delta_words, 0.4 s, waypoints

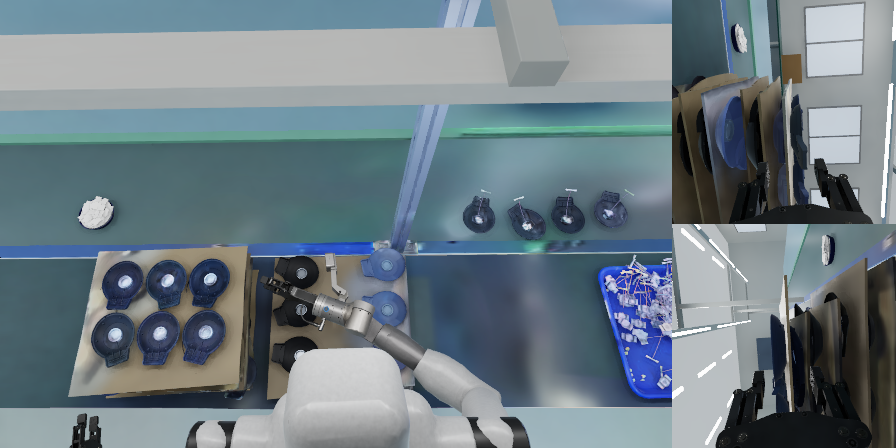R -199 1098 342, -93 0 36, 1 100 0, 44. L -589 1095 17, -20 7 98, -1 -100 7, 45. Camera 1314, -2 91 42, 100 2 0

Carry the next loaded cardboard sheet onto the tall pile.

R right 9 up 3 near 4 tipaway 0 open 6 L right 6 up 3 near 7 ccw 1 open 5
